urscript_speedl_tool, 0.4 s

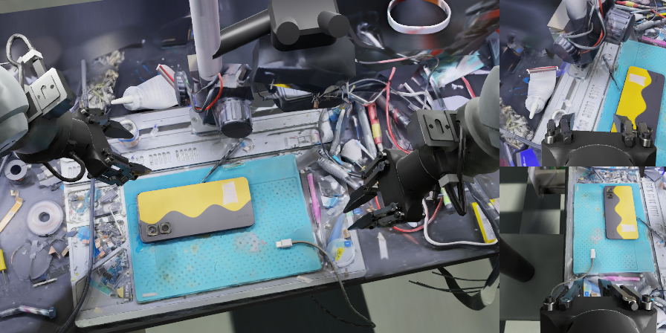R 132 853 301, -45 89 -8, -19 0 98, 25. L -157 881 406, 45 86 25, 47 1 -88, 61. Camera 955, 0 92 40, 100 0 0

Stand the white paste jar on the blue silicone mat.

speedl(in_tool([0.000, 0.000, 0.000, 0.00, 0.00, 0.00]), a=5) # right
rq_move(185) # right
speedl(in_tool([-0.026, -0.070, -0.012, 0.12, 0.08, -0.23]), a=5) # left
rq_move(124) # left
